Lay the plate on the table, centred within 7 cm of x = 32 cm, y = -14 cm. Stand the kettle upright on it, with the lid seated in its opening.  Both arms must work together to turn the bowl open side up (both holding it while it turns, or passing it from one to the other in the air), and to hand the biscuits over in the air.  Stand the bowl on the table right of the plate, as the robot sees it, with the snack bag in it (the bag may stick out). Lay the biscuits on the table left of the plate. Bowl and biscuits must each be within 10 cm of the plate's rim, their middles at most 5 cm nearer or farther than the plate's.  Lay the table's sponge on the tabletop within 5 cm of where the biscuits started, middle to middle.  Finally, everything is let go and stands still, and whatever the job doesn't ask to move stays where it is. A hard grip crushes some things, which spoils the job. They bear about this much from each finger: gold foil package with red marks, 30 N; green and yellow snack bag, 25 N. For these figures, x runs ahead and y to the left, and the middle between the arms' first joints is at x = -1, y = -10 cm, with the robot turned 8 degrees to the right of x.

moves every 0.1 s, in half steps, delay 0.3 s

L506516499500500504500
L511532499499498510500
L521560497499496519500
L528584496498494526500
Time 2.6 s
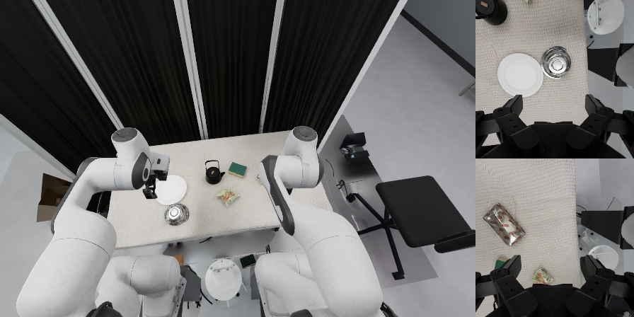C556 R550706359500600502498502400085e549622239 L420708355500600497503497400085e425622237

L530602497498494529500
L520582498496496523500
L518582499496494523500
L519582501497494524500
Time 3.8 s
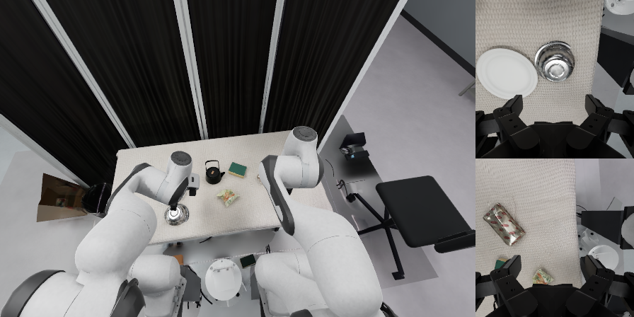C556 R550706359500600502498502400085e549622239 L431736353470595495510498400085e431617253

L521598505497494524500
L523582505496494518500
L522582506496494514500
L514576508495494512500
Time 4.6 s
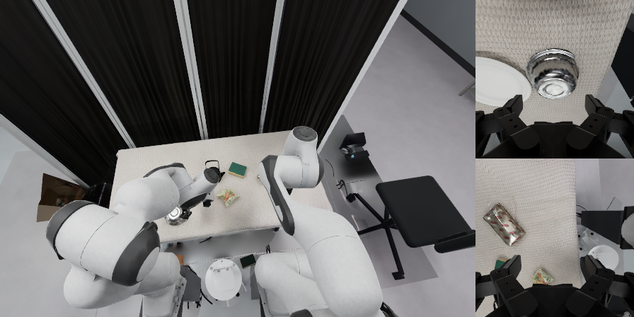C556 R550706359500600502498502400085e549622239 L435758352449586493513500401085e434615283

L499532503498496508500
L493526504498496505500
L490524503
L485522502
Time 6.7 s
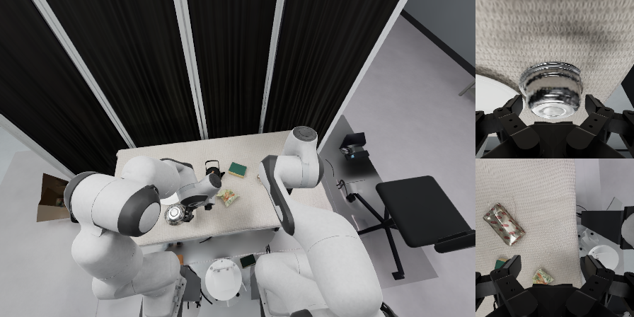C556 R550706359500600502498502400085e549622239 L433770352445583490517499401085e429619303

L500496500
L500496500
L500496500
L493498499
L487502498
L483508498
L481514495
L484516493
L487520489
L491524487
L491524487
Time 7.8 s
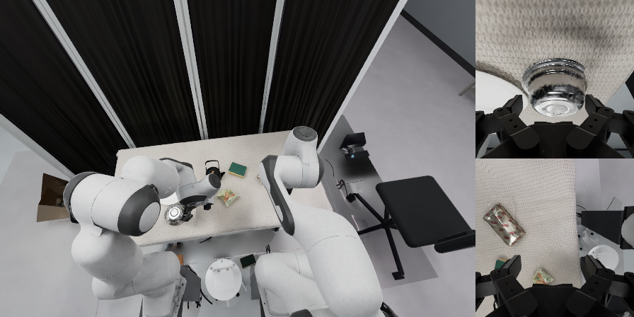C556 R550706359500600502498502400085e549622239 L431770353444582491516500401085e429619303

L491528487
L491528489
L494526489
L499522489
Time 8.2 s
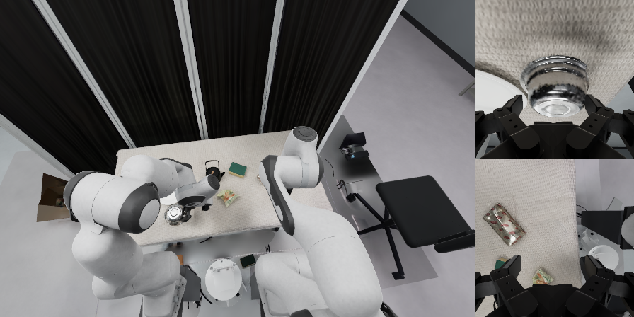C556 R550706359500600502498502400085e549622239 L429771352443581491516501401085e428620305

L502520492
L502518492
L502518492
L502518492
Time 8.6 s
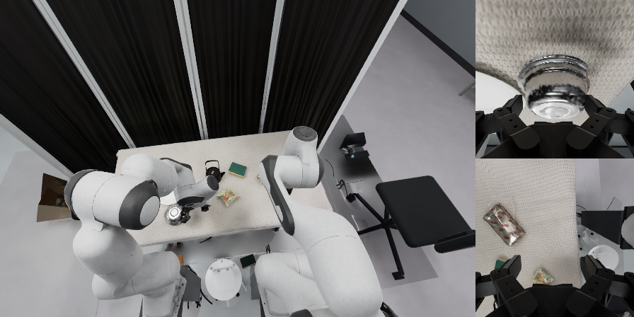C556 R550706359500600502498502400085e549622239 L428772352442581491516500401085e428620306

L502516492
L503514494
L503508496
hold
hold
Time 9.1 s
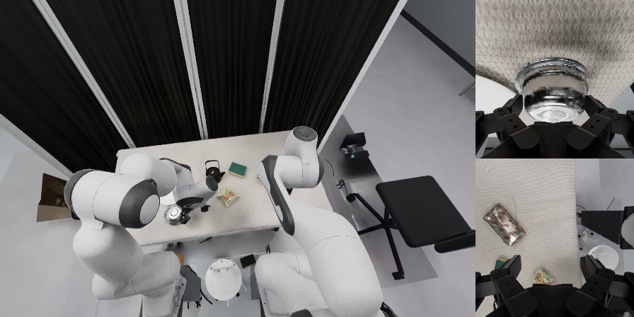C556 R550706359500600502498502400085e549622239 L428774351444582490517500401085e427621307

hold
L502498499499500503475
L502498499499500503475
L502498499499500503476
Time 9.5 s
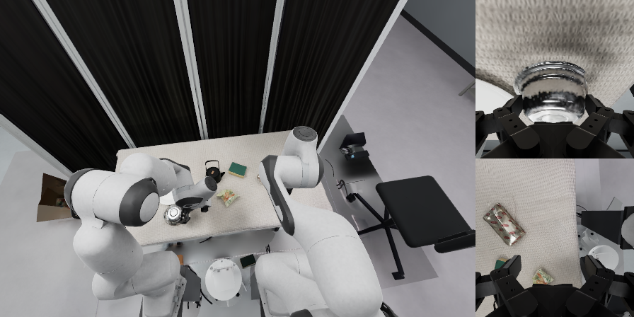C556 R550706359500600502498502400085e549622239 L428775351445583490517499401085e427621308

L502498499
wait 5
R488506507496498509460 L504484491
R476512515494494517460 L506470483
R455522527487490530460 L513448474501500493490
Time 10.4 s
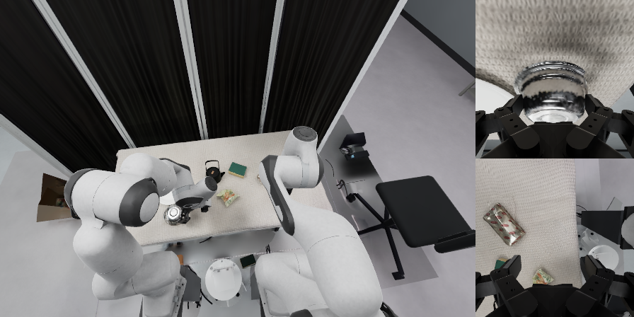C556 R550706359500600502498502400085e549622239 L428775351445583490517500401083e427621308

R442532539481486540469 L519426464502500483490
R433540548478482547485 L525410475506504469490
R432544556476482548493 L522400490514506463490
R433546557473480547500 L521398505519508460490
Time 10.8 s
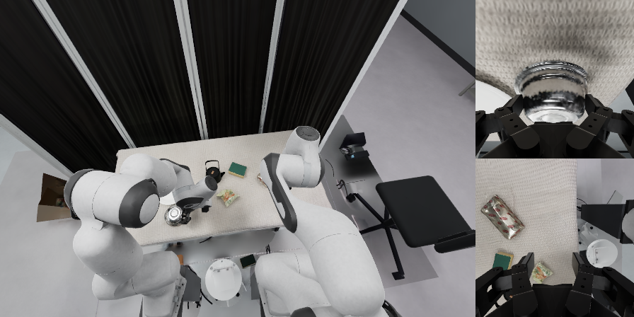C556 R547707359492600501499500400047e550621241 L430774349447584488519498402083e428620305

R434544555473480547500 L523404512520508457490
R433542553473480547500 L533414514519506455490
R433540553473480547500 L545422516517506452490
R433538553475480546500 L554430516514506451490
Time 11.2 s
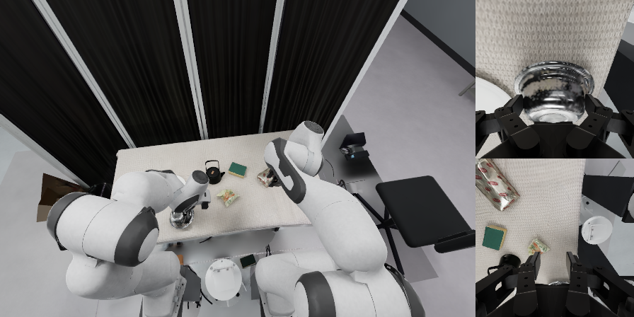C556 R537712365468594490508493401036e554616256 L436765348467594489520495402083e431615286

R435538552476480548500 L560434517513508449490
R436540554478480547500 L564436517514508447490
R436540554478480547500 L567436518513508445490
R436542554478480547500 L569436517515508444490
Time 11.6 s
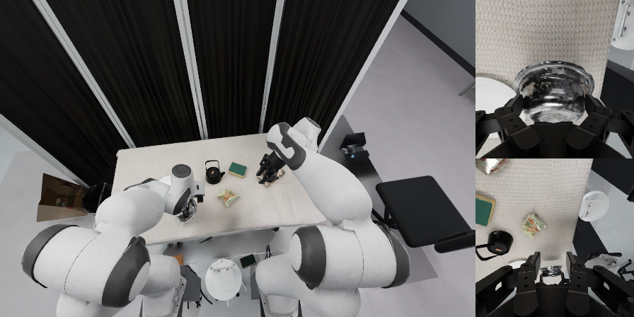C556 R526717371448582477519485403036e554614276 L441756352491599495520497402083e430614270

R434542555478480547500 L571434518515508444490
R434542555479480548500 L577430519516508443490
R437542555479480548500 L581428522516508443490
R438542553479480548500 L584424524516508441490
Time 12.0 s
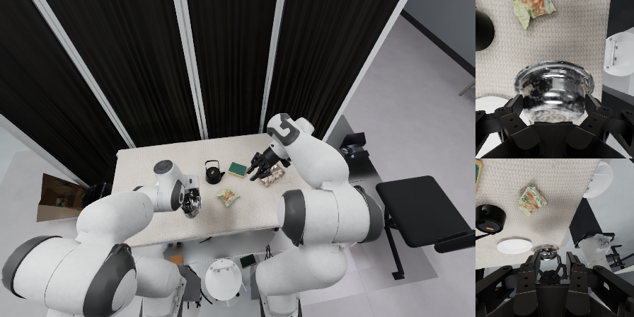C556 R516721376433565464531481407036e550617297 L448749356517599500520496402083e424614266

R438542553480482550500 L587422525516508438490
R437542551480482550500 L590420523515510437490
R437540551481482552500 L592416522515510437490
R435538547481482552500 L593414524515510437490
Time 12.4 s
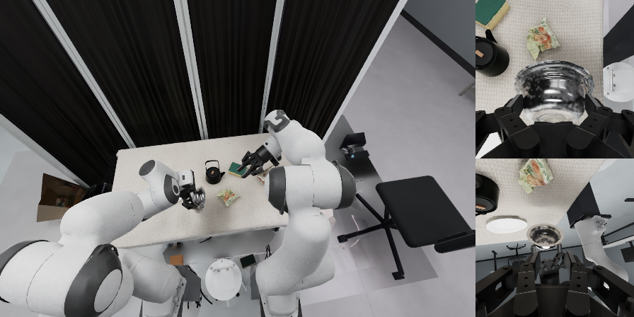C556 R506725382424544452544480412036e546626318 L454744360540591506520497402083e417614265

R439534543481484549500 L590416523516510438490
R455528534487486539500 L577428519514510451490
R461520521489488534500 L567438518514510460490
R467510514491490530500 L561446515513508465490
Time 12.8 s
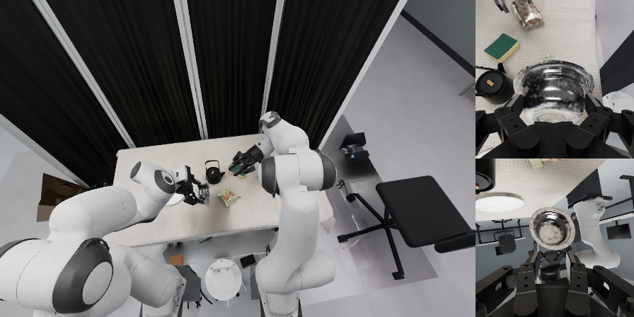C556 R496730387420520443555483418036e544639335 L462737364563577510520496402083e413614267

R468502508490492528500 L560452513512508468490
R473500506494494526500 L555456513510508472490e507498512
R481502506494496522500 L552460512510510476490
R486502503497498515500 L545462512510510481490
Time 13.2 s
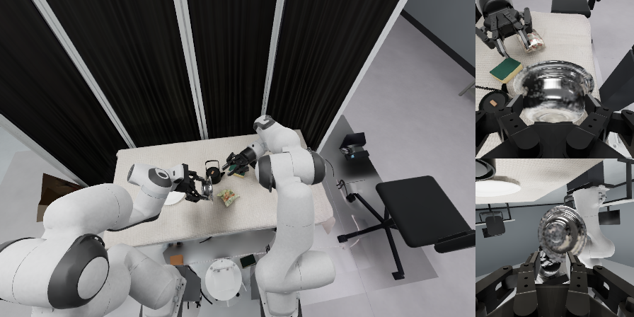C556 R489734389422504437562486422036e544651344 L467732366574567512520496402083e411615268

R489500501498500513500 L540464510512508484490
R489498497499500510500 L537464509510508485490
R488496495499500510500 L536464507510506485490
R487498493498502508500 L538462507510508485490
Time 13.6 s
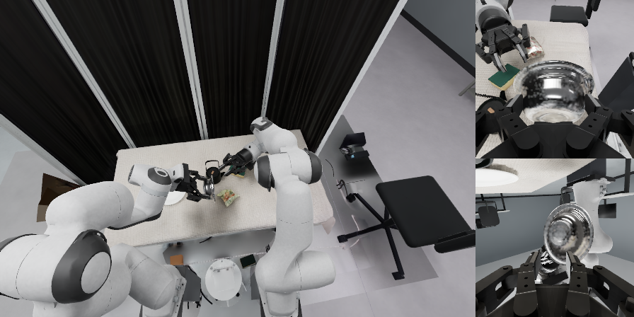C556 R485734388424498435564488424036e543655346 L469731366577563512519495402083e411614270

R490498494499502507500 L531468506509506488490
R493500495499502507500 L523478504507504492490
R495500496498502505500 L512488500504502495490
R495500496498502505500 L506496499
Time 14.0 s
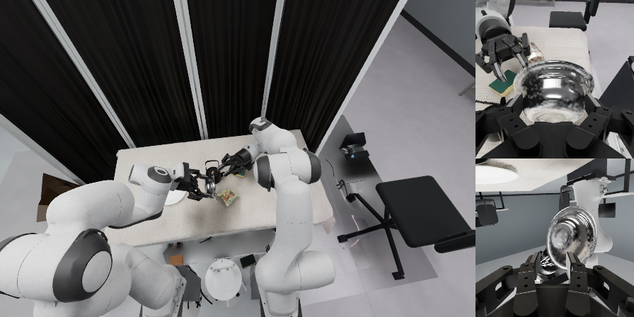C556 R484734388424497435565489425036e543655347 L471729367580559512517497401083e412614270

R495500496498502505500
R495500496498502505500
R495502496498502505500
R498502496
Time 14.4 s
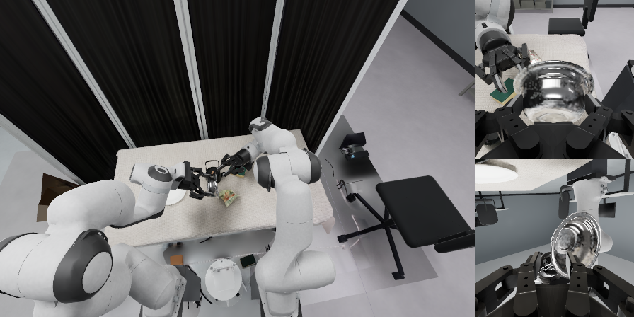C556 R484733388424497435565489425036e543655347 L473726368581557512515499401083e412614270

hold
hold
hold
hold
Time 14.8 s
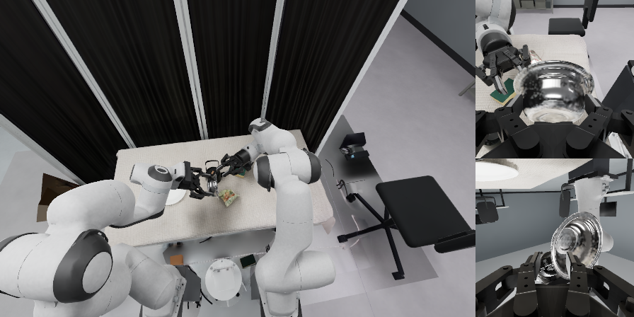C556 R483734387424495436565490424036e543655347 L473726368581557512515499401083e412614270

hold
hold
hold
hold
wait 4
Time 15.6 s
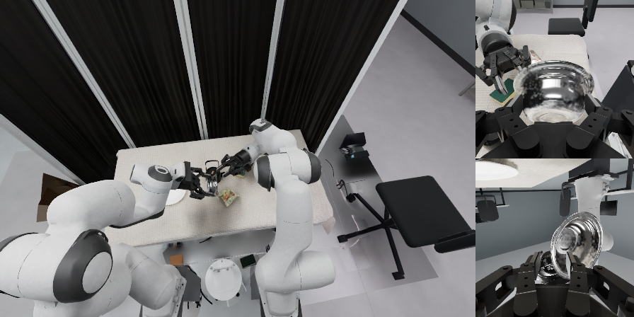C556 R483734387424494436564490424036e543656347 L474727368581557512515499401083e412614270

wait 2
R493498495
R483496489
R470494478
R463494470500502500500
R466496471
R466498468
R471498468
R474496469504504495500
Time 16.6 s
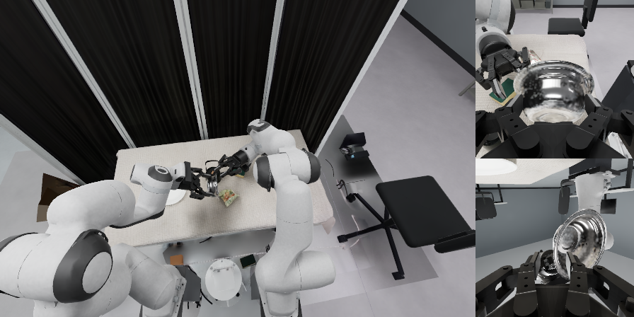C556 R480733386424492435565491425036e543655347 L474727367581557512515499401083e412614270

R476496470504504495500
R482496476504504495500
R483496477503502494500
R483498477503502494500
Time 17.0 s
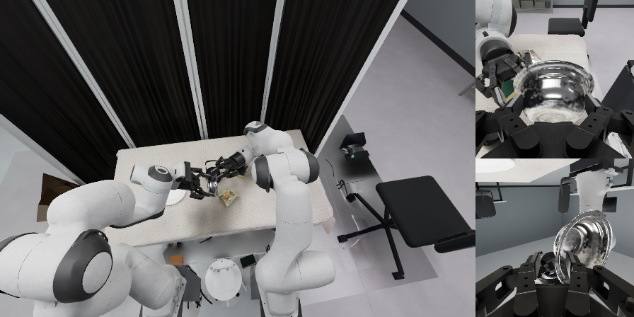C556 R476733383424491435565491425036e541655346 L474727367581557512515499401083e412614270

R480498477503504494500
R480498477503504494500
R486498478503504494500
R490498482504504495500
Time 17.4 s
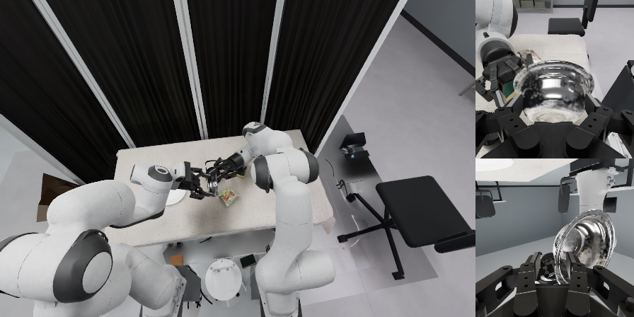C556 R474732381425491435566491425036e540653345 L473727368581557512515499401083e412614270

R494498485504504495500
R495500487504504495500
R493500488503502494464
R495498487503502496464
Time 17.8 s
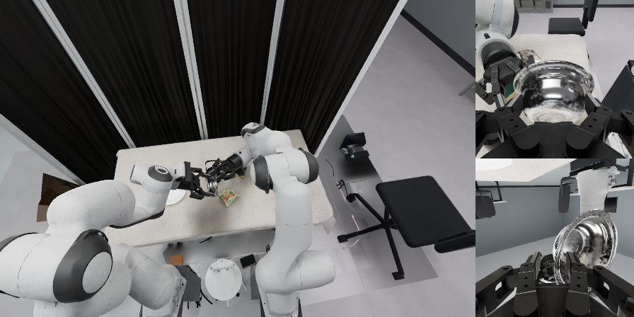C556 R473732380424491435565491425036e540652345 L473727368581557512515499401083e412614270

R497498490503502496466
R497498495501500497482
R498500496499500498489 L504500495
R500500496500498500490 L504500495
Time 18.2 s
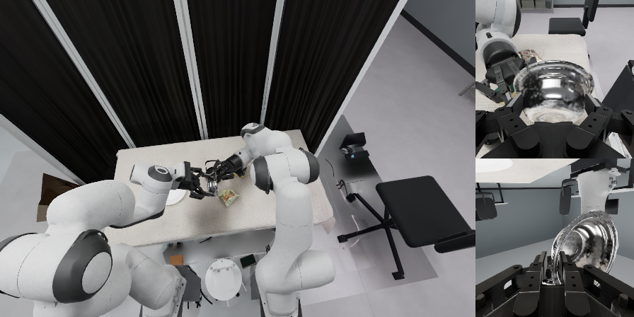C556 R472732379423493436564491424015e540651344 L473727368581557513516499401083e412614270

R501502497498496501490 L504500495
R499500498 L504500495
L504500498
L504500498
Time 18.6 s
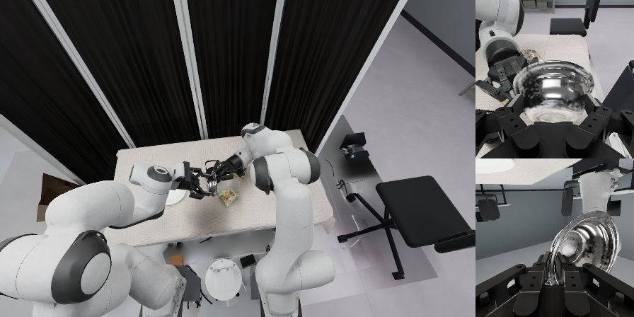C556 R472732379423494437563491423010e540649343 L473726368581557513517499401082e412614269

L504500498
L504500498
L504500498
L504500498
L504500498
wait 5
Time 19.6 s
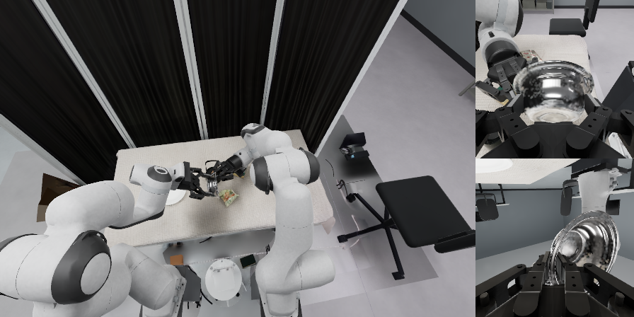C556 R472732379423493436564491424009e539650343 L473726368582556513516499401082e412614269

hold
hold
L502502499500500500514
hold
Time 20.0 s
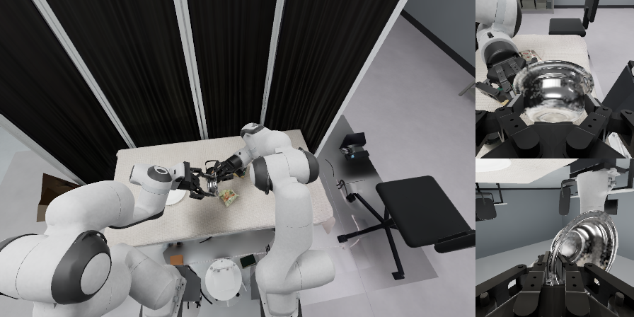C556 R472732378424493435565491425009e539650343 L473726368581557513516499401082e412614269

hold
hold
R501504506 L496502502
R501504506
